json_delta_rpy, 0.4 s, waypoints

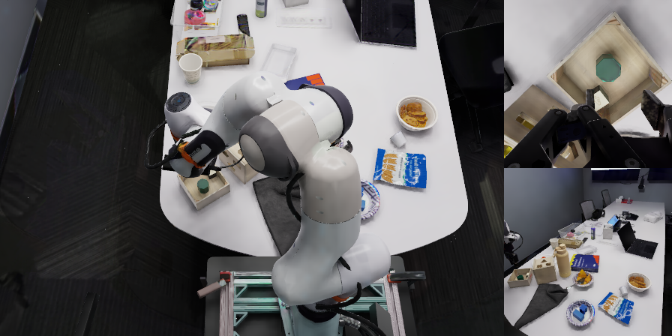R 403 334 157, -3 -5 -100, 17 98 -5, 50. Camera -234 173 1378, 46 -1 -89, 0 -100 1

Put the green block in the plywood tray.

{"arm": {"position": {"x": -7.0, "y": -5.2, "z": 5.6}, "rotation": {"roll": 0.5, "pitch": 0.5, "yaw": -0.8}}}
